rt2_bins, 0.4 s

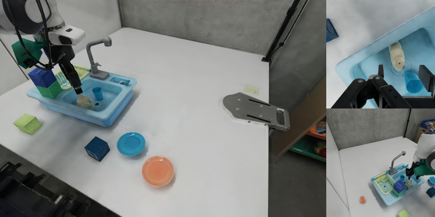R 507 127 169, -1 -1 -100, 46 89 -2, 57. Camera 205 -344 543, 64 27 -72, 40 -91 2

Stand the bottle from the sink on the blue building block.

0 128 128 111 128 128 146 92
